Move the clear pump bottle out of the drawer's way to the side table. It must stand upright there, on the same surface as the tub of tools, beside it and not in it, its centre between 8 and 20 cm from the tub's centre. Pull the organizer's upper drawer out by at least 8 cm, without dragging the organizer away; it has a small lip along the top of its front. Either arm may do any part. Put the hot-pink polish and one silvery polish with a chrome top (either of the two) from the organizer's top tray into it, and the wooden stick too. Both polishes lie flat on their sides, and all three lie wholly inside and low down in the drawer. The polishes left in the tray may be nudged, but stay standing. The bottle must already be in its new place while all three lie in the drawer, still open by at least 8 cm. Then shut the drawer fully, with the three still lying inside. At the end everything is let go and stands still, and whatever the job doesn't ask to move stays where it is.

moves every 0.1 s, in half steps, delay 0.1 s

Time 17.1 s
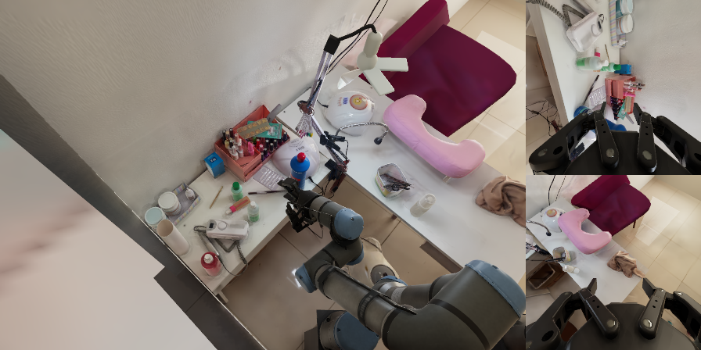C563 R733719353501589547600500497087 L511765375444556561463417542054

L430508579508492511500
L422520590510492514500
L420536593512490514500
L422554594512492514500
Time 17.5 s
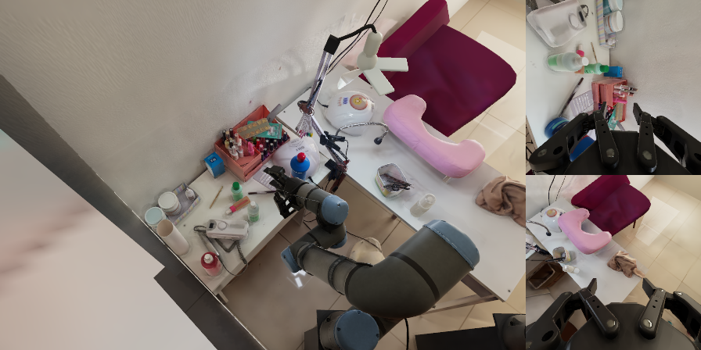C563 R733719353501589547600500497087 L497768390437547562468412534054

L426570588514490512500
L436584579514490512500
L448590567512490512500
L460590551510492512500
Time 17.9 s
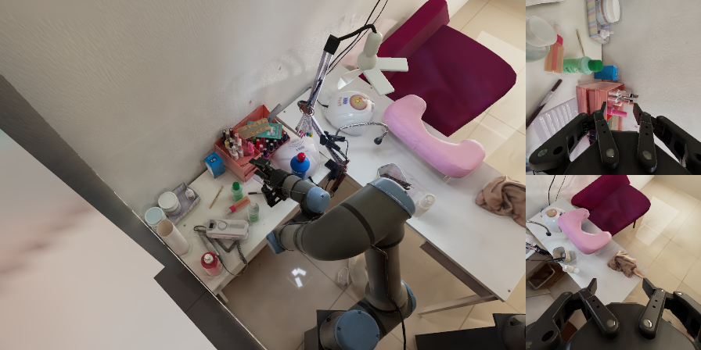C563 R733719353501589547600500497087 L485782405429536561474407525054

L472582536509494507500
L482568524509496505500
L492544515506498503500
L497522506
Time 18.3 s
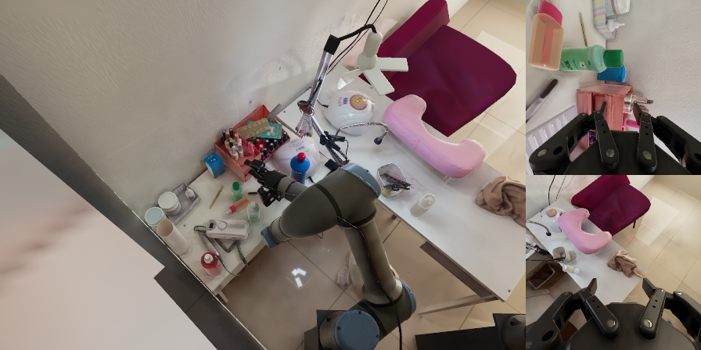C563 R733719353501589547600500497087 L481795410426530561477404519054

L500506502
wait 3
L500500502
L498498502
L497498504
hold
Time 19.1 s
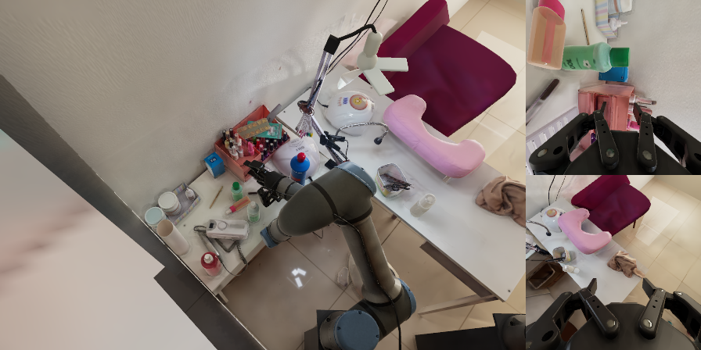C563 R733719353501589547600500497087 L481795411426530560477404519054

L497500504
hold
L498500502
L498500502
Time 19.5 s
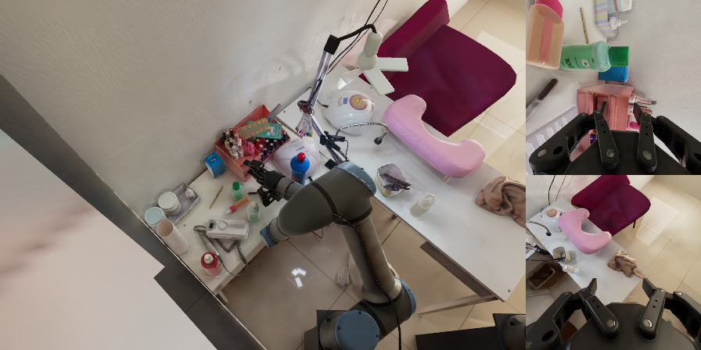C563 R733719353501589547600500497087 L480795411426530561477404519054

hold
L496500501
L496500501
L495500503
hold
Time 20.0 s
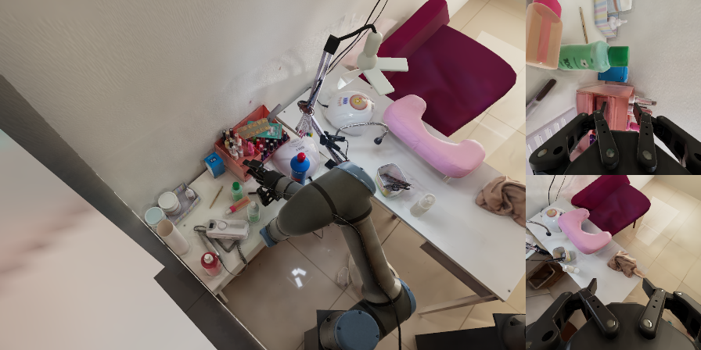C563 R733719353501589547600500497087 L480795411426529561477404518054

L500500500
hold
L502500498
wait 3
L502494500
L500486500
L500484500
L500488500
hold
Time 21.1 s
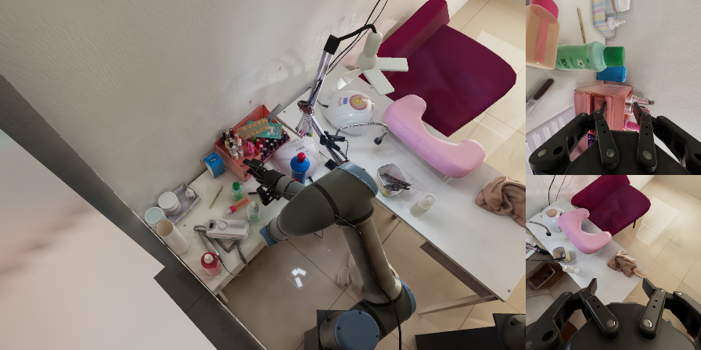C563 R733719353501589547600500497087 L480793411426530560477405519054

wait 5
L502498498
L505498497
L507498493
L509498491
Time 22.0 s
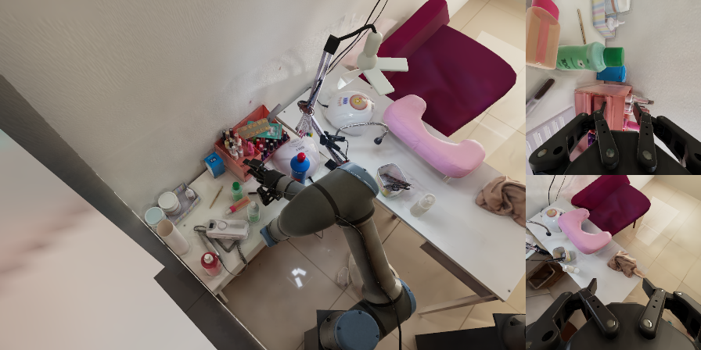C563 R733719353501589547600500497087 L481793411426530560477405519054

L510498489
L510498489
L514500484
L519500481
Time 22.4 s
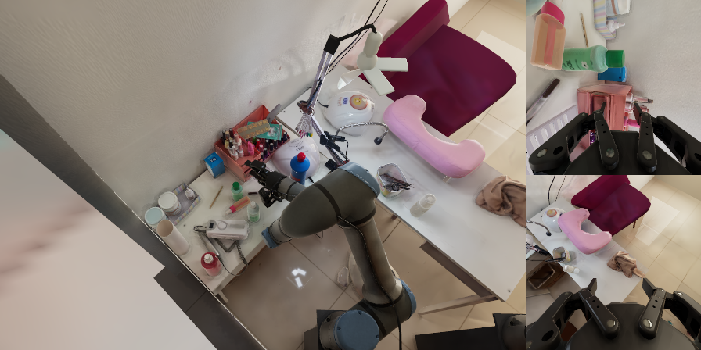C563 R733719353501589547600500497087 L482793409426530561477405519054

L519500483
L519498483
L519500481
L519500483
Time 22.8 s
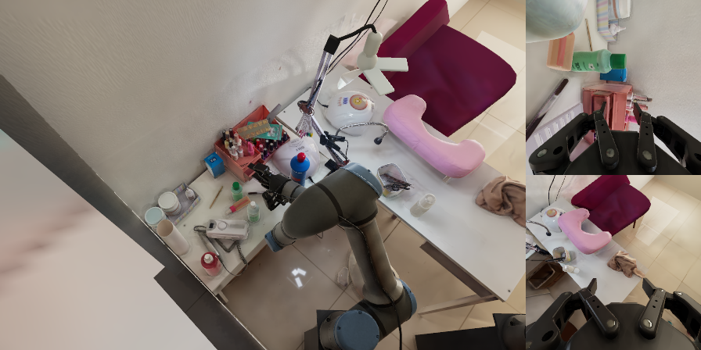C563 R733719353501589547600500497087 L486793405426530561477404519054

L519500483
L521500481
L519500481
L519500483
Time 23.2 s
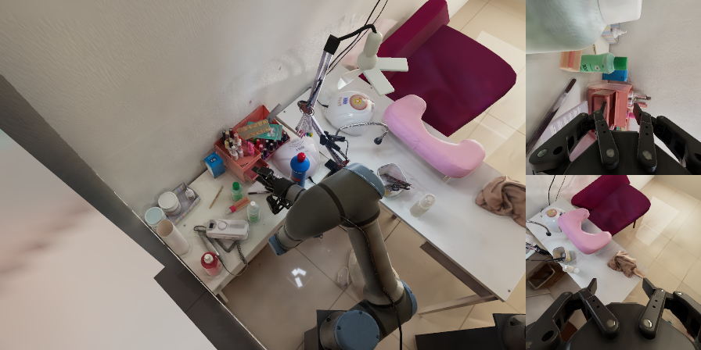C563 R733719353501589547600500497087 L490793402426530561477404519054

L519500481
L519500483
L519502481
L519502479
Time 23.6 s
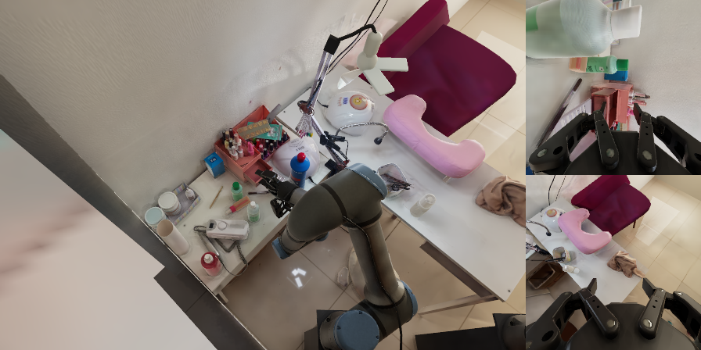C563 R733719353501589547600500497087 L493793398426529561477404519054

L519502481
L519500483
L521500481
L519500483
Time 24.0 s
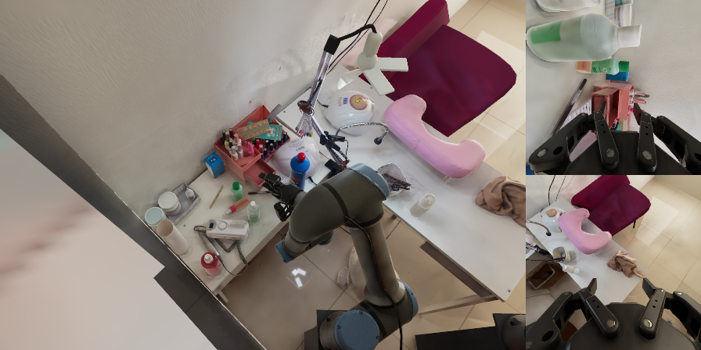C563 R733719353501589547600500497087 L496793395426529560477404519054

L514500488
L509500491
L507502491
L505502495
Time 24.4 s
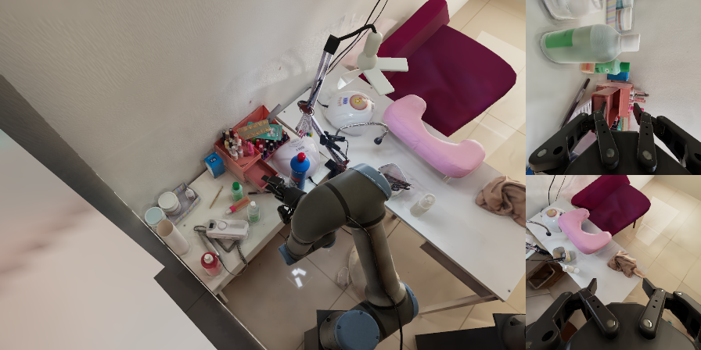C563 R733719353501589547600500497087 L498793393426529561477404519054

L502504498
L502506498
L502508500
L500510500
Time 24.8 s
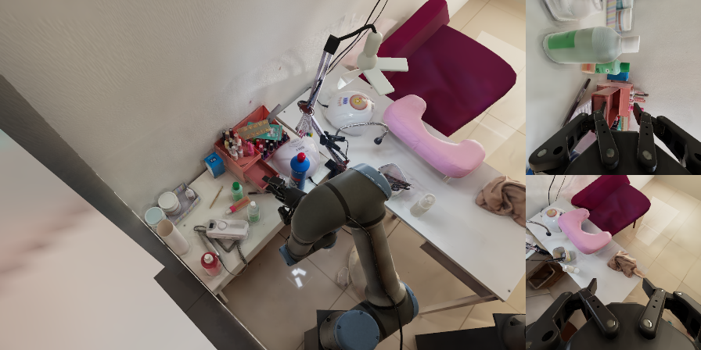C563 R733719353501589547600500497087 L499793392426529561477404518054

L500512500
L502512498
L505508495
L509504491
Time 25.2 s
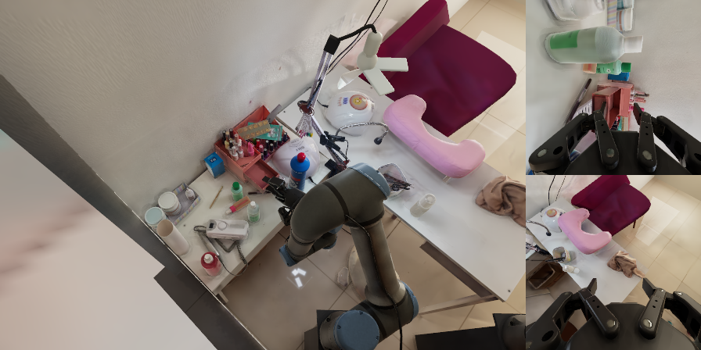C563 R733719353501589547600500497087 L499794392426529561477404518054

L514486488492506499500
L516470486488512498500
L512452490479520495500
L507444493475524492500
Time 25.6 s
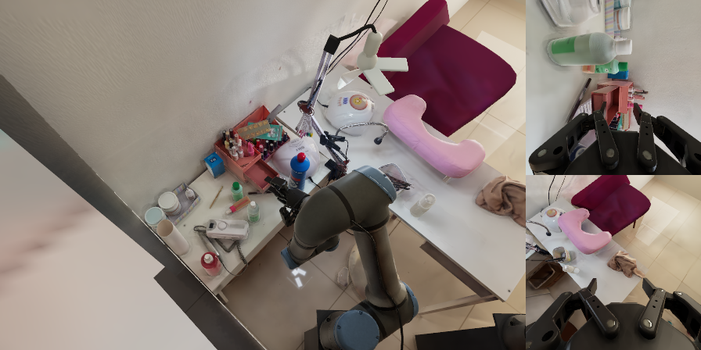C563 R733719353501589547600500497087 L501789390430534563478406526054

L501440494471528492488
L497446493471530494488
L491452495471530494481
L488454496473530492492
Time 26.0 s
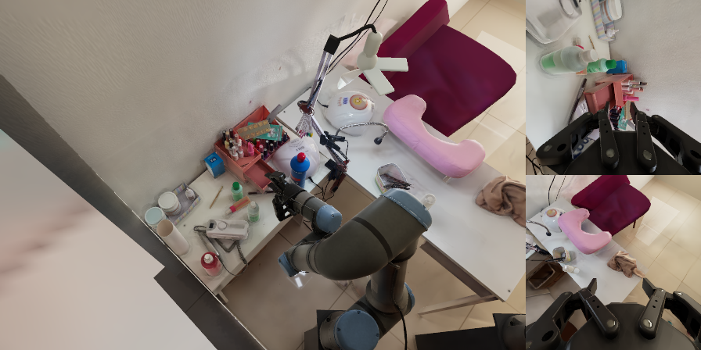C563 R733719353501589547600500497087 L501778389444549567481414547042

L486454496473528492485
L486454496473528492492
L486456496471528494500
L486456496473528494507
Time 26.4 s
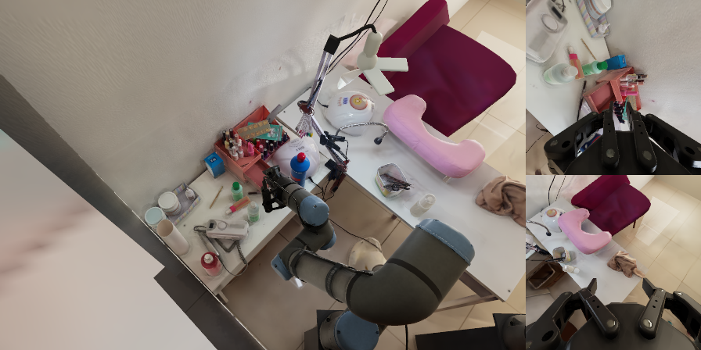C563 R733719353501589547600500497087 L499769388459563566487424564027

L490466497479522495495
L492476497486516496494
L496494497492508497488
hold
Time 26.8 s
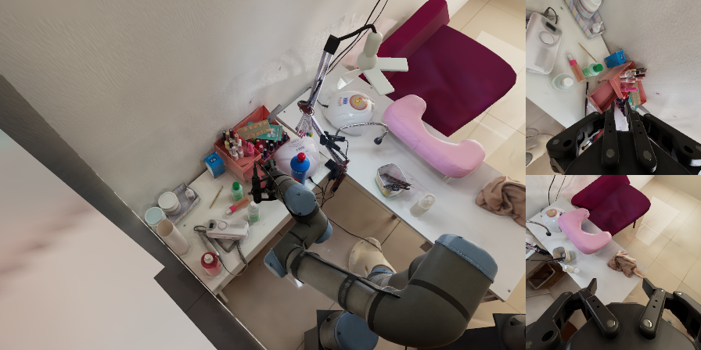C563 R733719353501589547600500497087 L497764388468570564493431572021

hold
hold
hold
L493504503498498498500
L477512507495492491500
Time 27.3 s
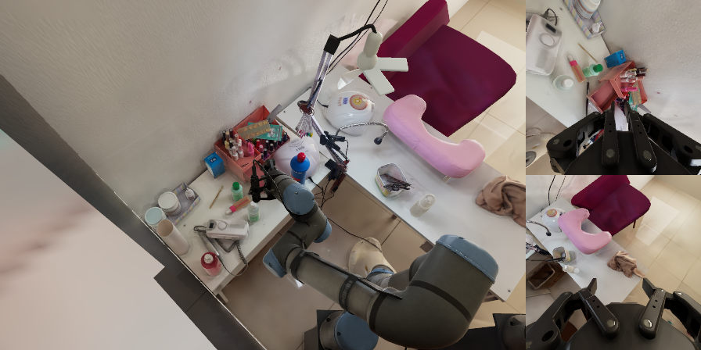C563 R733719353501589547600500497087 L497764388469571563493432573021

L454522513491482480500
L433534518486474472500
L414542520483466465500
L402552518479460463500
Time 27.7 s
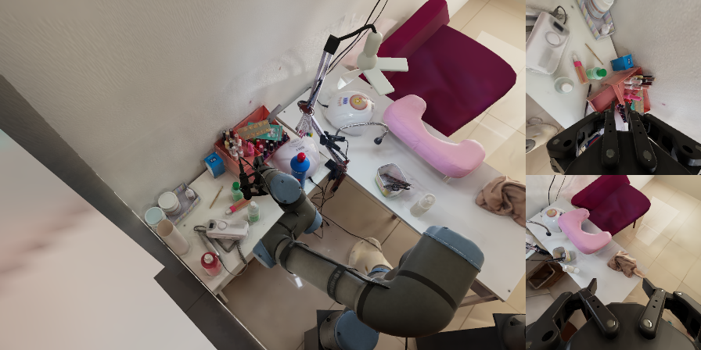C563 R733719353501589547600500497087 L486769391472580553472440575021

L397558515476456460500
L395564511472452459500
L398564503469450461500
L406566496469450463500
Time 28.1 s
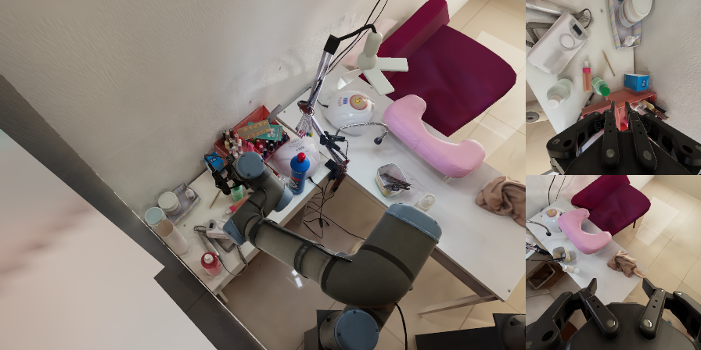C563 R733719353501589547600500497087 L467780393481593531438464570021

L416562492468452467500
L427558487470456471500
L438550483471460476500
L450542483477466480500
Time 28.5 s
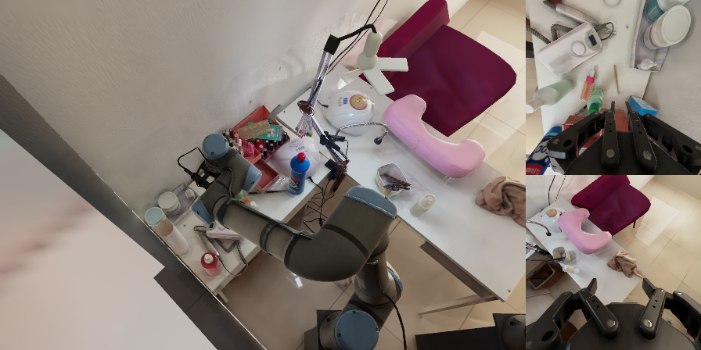C563 R733719353501589547600500497087 L453790391494599509416490553021

L466532485482474485500
L481522491489486492500
L493512495494494497500
L496506497
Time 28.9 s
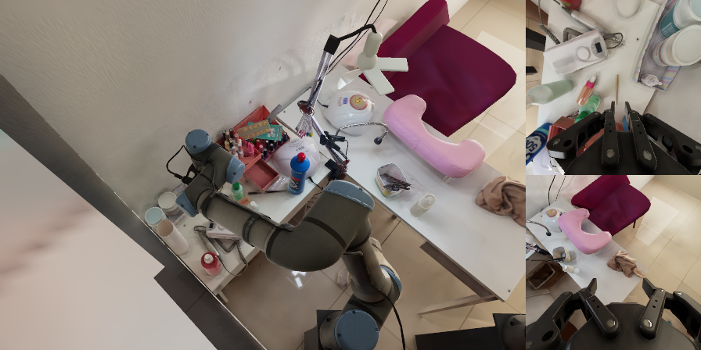C563 R733719353501589547600500497087 L449794389500600500410500543021

hold
hold
hold
L500534500
L498604502
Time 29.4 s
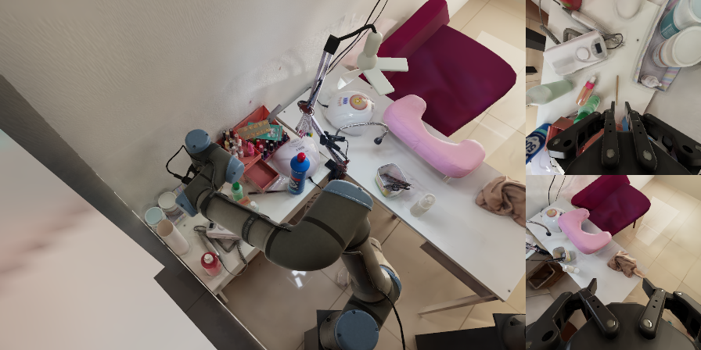C563 R733719353501589547600500497087 L448795389500600500410500543021

L502666498
L507656495
L507584495
L502524498
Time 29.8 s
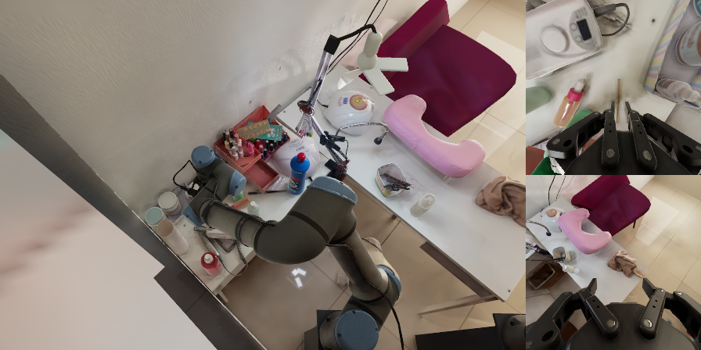C563 R733719353501589547600500497087 L449819389500600500410500543021

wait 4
L502504500
L502504500
L500504500
L500502500
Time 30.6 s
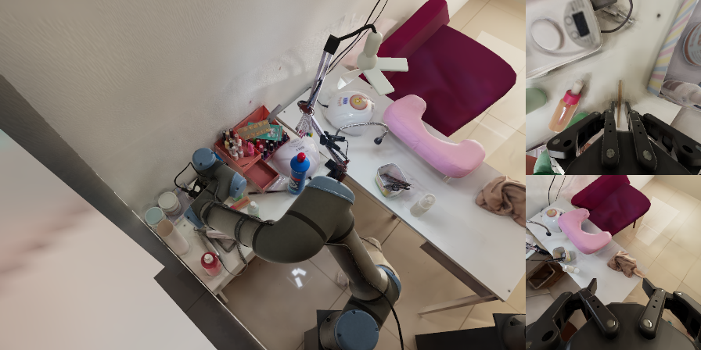C563 R733719353501589547600500497087 L449820389500600500410500543021

L500504500
hold
L500504500
hold
L500504500
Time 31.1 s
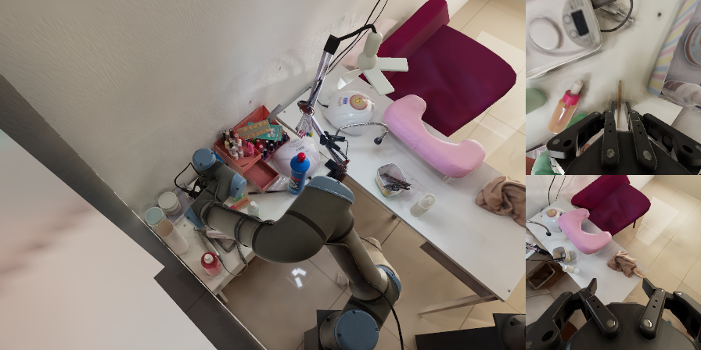C563 R733719353501589547600500497087 L449821389500600500410500543021

hold
L500504500
L500500500
hold
L502498500
L500496500
L500494500
L500492502
L498494502
L498496502
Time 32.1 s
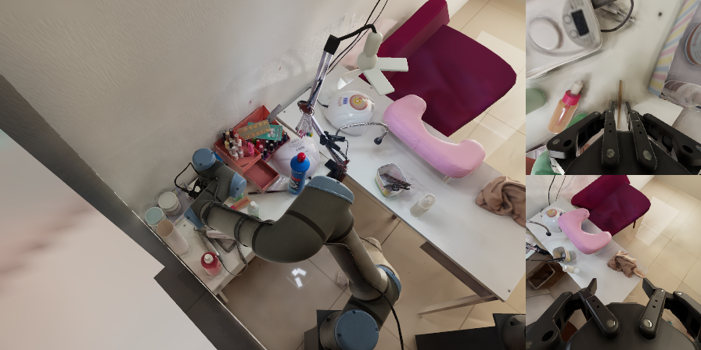C563 R733719353501589547600500497087 L449820389500600500410500543021

L500500502
L500502500
hold
hold
hold
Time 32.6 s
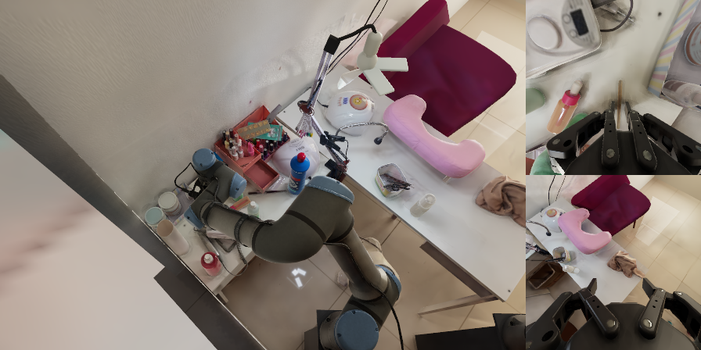C563 R733719353501589547600500497087 L449821389500600500410500543021

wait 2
L500500500500502500484
L500500500500502500484
L500500500500500500486
hold
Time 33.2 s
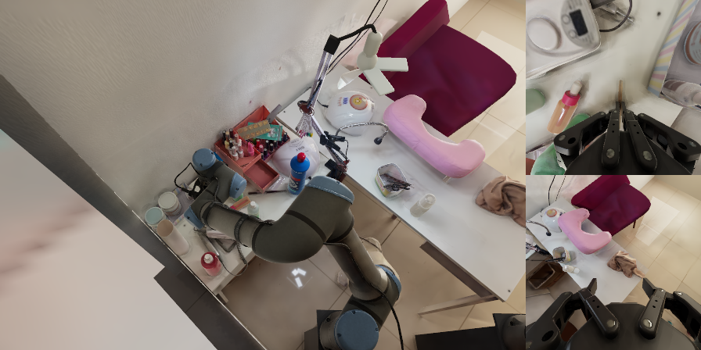C563 R733719353501589547600500497087 L449821389500600500410500543006

hold
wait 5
L502492500
L502482500
L500452500
